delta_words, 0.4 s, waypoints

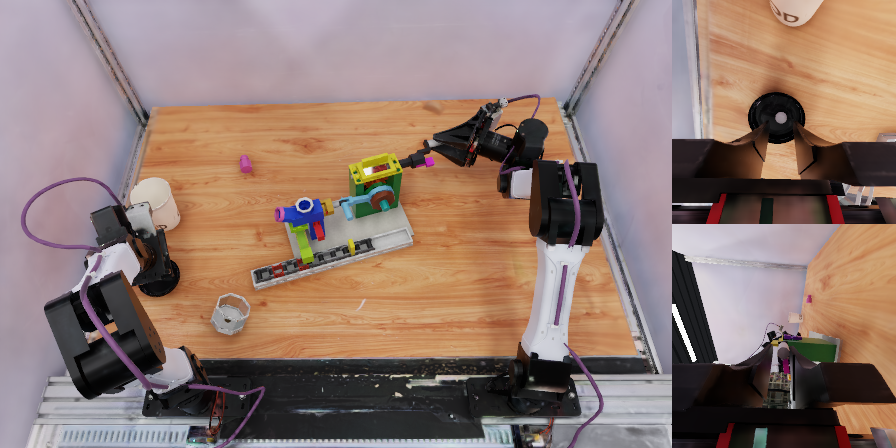R 193 806 690, -89 -4 45, -1 100 6, 25. L -417 916 434, -12 88 46, 97 0 26, 37. Camera 955, -3 86 51, 100 4 0

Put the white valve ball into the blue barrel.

R right 0 close 1 L left 1 down 2 away 6 tipaway 1 tipleft 1 close 1
